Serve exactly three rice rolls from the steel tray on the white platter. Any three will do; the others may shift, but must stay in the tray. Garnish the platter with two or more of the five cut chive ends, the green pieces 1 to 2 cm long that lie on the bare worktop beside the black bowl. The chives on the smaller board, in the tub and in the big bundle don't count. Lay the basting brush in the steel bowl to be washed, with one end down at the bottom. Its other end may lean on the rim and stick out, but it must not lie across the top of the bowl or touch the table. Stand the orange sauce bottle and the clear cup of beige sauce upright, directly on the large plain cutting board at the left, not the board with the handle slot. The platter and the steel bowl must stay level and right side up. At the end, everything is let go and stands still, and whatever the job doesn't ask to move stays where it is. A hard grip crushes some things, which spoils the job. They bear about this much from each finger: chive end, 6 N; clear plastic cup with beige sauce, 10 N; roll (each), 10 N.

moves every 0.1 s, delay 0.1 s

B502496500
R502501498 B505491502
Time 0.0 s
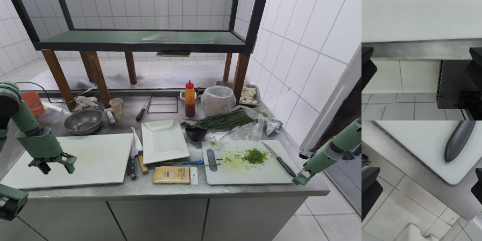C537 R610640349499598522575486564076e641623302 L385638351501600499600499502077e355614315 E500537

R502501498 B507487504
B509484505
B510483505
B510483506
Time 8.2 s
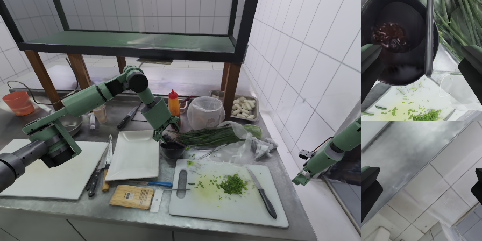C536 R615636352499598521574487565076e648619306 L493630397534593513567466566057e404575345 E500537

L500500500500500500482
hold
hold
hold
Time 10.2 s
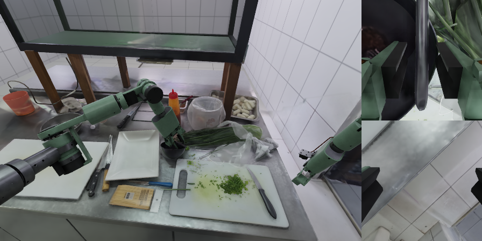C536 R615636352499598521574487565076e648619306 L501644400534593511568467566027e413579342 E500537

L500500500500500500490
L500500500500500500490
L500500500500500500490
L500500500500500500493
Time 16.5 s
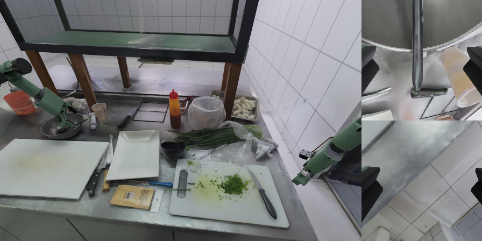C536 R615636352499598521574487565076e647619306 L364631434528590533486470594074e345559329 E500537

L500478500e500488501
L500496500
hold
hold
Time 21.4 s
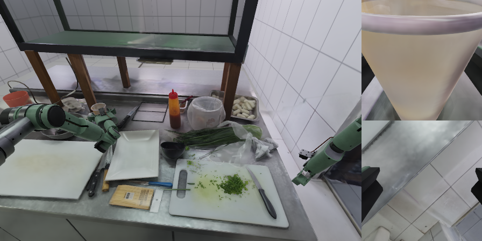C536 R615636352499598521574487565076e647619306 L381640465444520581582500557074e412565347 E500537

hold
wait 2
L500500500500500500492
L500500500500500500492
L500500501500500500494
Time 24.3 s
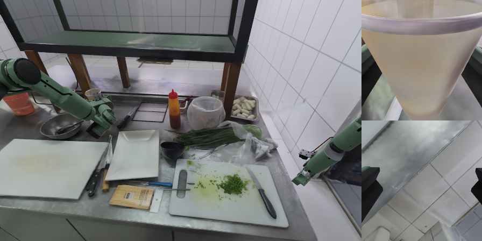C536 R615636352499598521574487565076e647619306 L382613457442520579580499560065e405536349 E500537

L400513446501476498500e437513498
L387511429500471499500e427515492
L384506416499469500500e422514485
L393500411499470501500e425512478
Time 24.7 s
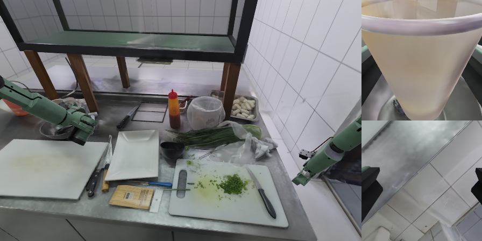C536 R615636352499598521574487565076e647619306 L339617430417521552553497585065e380540346 E500537

L410494415499473501500e434509475
L433492430499479502500e450505477
L461494456499488502500e471503485
L486498483499496500500e488501494
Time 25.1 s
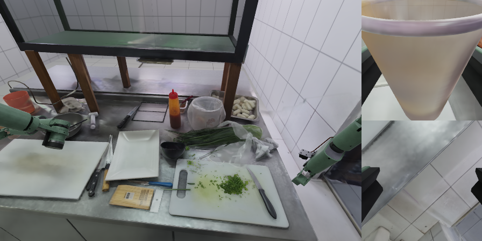C536 R615636352499598521574487566076e647619306 L305615397404519519520499598065e355544337 E500537

L498500497
hold
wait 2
L500522502e511514506
L500563504e530541514
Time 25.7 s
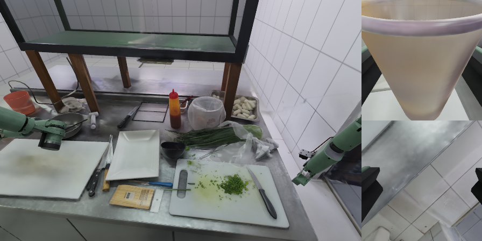C536 R615636352499598521574487565076e647619306 L303617395404520518518499598065e354546336 E500537

L502570502e533548513
L503536499e517525505
L501507499
hold
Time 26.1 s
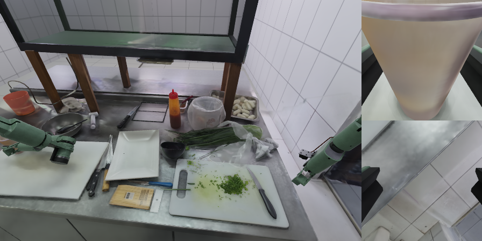C536 R615636352499598521574487565076e647619306 L304636396404520518518500598065e363558340 E500537

hold
hold
L500500500500500500510
L500500500500500500510
L500500500500500500508
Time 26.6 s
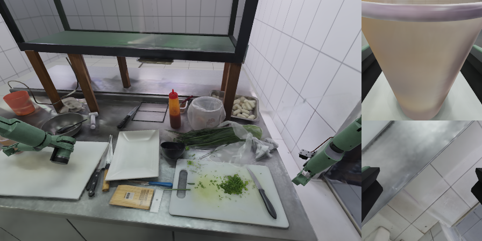C536 R615636352499598521574487565076e647619306 L304636396404520518518500598070e363558340 E500537

hold
hold
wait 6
L513497498e504499502
L542488493e512495505
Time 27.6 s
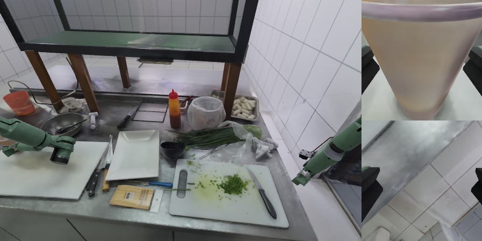C536 R615636352499598521574487565076e647619306 L304636395404519518518500598074e363558341 E500537

L561480489e518491508
L548482491e515492506
L520492497e506497502
L504498500
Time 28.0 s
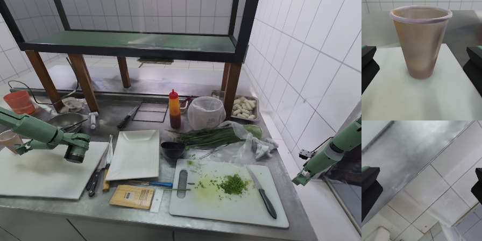C536 R615636352499598521574487565076e647619306 L324630393404520518518500598074e368555343 E500537

hold
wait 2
L530498522500510499500e513497505
L604490566499531498500e544489514
L662480585499545498500e566482517
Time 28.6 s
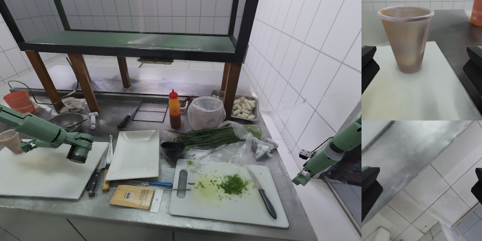C536 R615636352499598521574487566076e647619306 L336628400407520530531500595074e373554344 E500537

L602485547500527499500e541487509
L562489521500516500500e524491504
L537494511500510501500e514495502
L512498504
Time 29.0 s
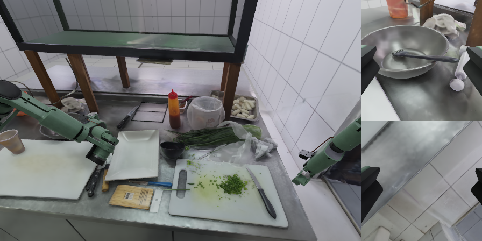C536 R615636352499598521574487565076e647619306 L377623421426522563565500576074e389549348 E500537

hold
hold
hold
L522501510500506499500e507499501
L582503532499521496500e527499502
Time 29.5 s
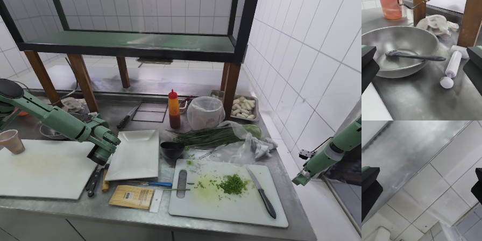C536 R615636352499598521574487566076e647619306 L380623422428522566567500574074e392549349 E500537

L654501545499537495500e550499501
L606498525500525498500e535500500
L625496511500529499500e538500497
L690492502500544501500e557500493
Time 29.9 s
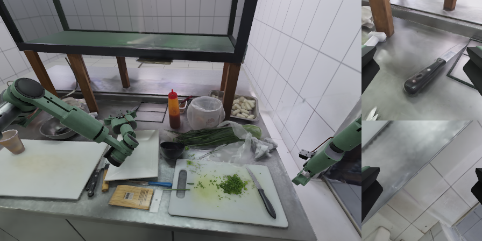C536 R615636352499598521574487566076e647619306 L429623436462525589591497540074e407548349 E500537

L623493494500528500500e537499495
L593493483500521501500e527499494
L591493481501522502500e527500494
L546497487501511501500e514500496
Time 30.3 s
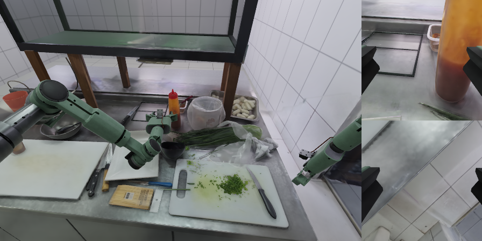C536 R615636352499598521574487565076e647619306 L485621433504525597600499496074e422549347 E500537

L506499498
hold
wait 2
L501503506e501502500
L502508521e505508498
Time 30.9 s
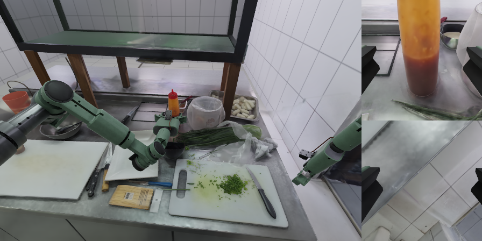C536 R615636352499598521574487565076e647619306 L492620432509524597600500491074e426549346 E500537

L504513535e508513497
L504513541e511516496
L504510537e510515496
L503505523e506510497
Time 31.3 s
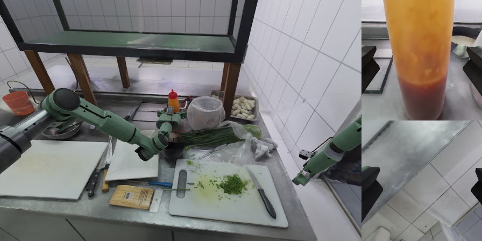C536 R615636352499598521574487565076e647619306 L494624447509524597600500491074e429554345 E500537

L501502508e502504499
hold
hold
hold
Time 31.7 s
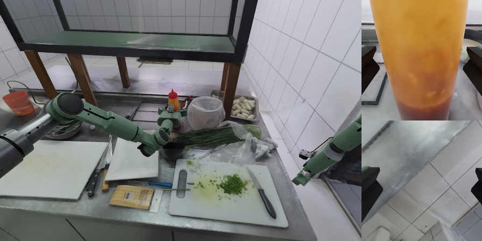C536 R615636352499598521574487565076e647619306 L494624451509524597600500491074e430556344 E500537

hold
L501500500500500500495
L500500500500500500495
L500501499500500500495
L500500500500500500492
L500500500500500500492
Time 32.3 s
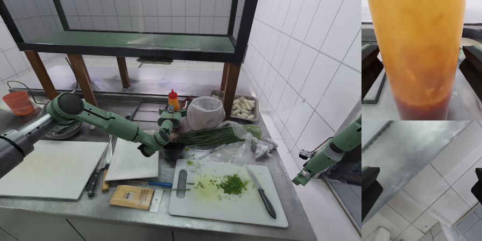C536 R615636352499598521574487565076e647619306 L494625451509524597600500491068e430556344 E500537

L500500500500500500492
L500500500500500500492
L500500500500500500492
L500500500500500500492
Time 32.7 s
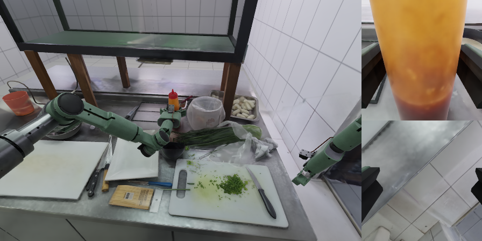C536 R615636352499598521574487565076e647619306 L494625451509524597600500491059e430556344 E500537

L500499500500500500492
L500500500500500500506
hold
hold
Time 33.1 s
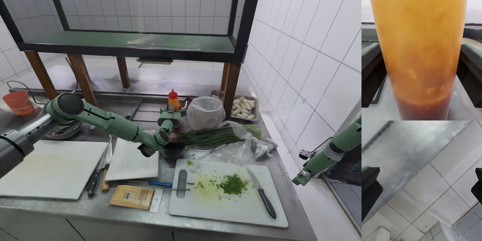C536 R615636352499598521574487565076e647619306 L494625451509524597600500491057e430555344 E500537

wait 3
L497487500e495487503
L489458497e483460507
L483437492e474441507
L485442495e478451503
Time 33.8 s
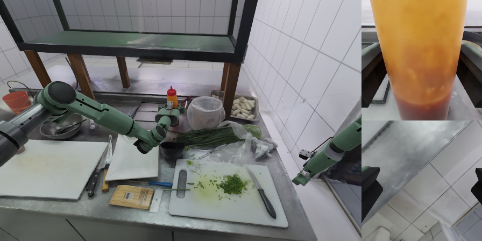C536 R615636352499598521574487565076e647619306 L491616448509526596600500491057e427548346 E500537

L493473498e490479501
L498493501
hold
hold
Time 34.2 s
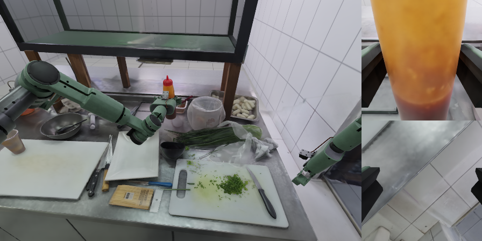C536 R615636352499598521574487565076e647619306 L488605447509525596600500491057e422537347 E500537

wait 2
L494499501500498499500e499500500
L476500504500491497500e498501500
L452502506499483494500e497502501
L431504504499476493500e495503501
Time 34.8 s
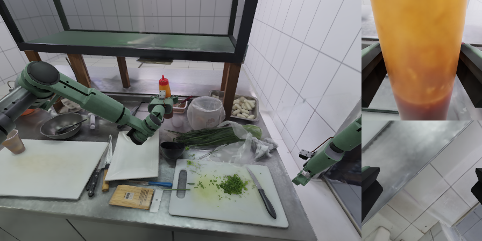C536 R615636352499598521574487565076e647619306 L480605449500525597600497501057e421537347 E500537

L414507496499470493500e494505502
L402511483499465493500e493506502
L396513469499462495500e493506502
L397513453498461498500e492505502
